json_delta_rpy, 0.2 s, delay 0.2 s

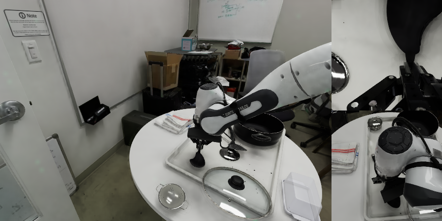R 766 11 39, 7 -9 -99, 88 47 2, 10. Camera 434 606 598, 61 -64 -47, -72 -69 -1

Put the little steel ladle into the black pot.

{"arm": {"position": {"x": -0.2, "y": -0.8, "z": -0.6}, "rotation": {"roll": -0.3, "pitch": 0.2, "yaw": -0.2}, "grip": 0.37}}
